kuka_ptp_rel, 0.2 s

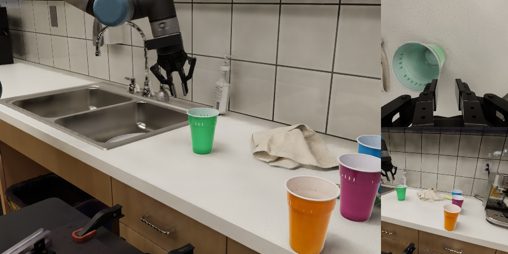R joints -224 -79 107 -130 -91 96, 504 -312 179, 14 -16 -98, -63 75 -21, 22. Camera -258 -1106 429, 68 67 -31, 70 -71 0

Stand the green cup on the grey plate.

PTP_REL {A1 -0.70, A2 0.61, A3 -0.98, A4 0.66, A5 0.29, A6 -0.52}
GRIP(21.8)
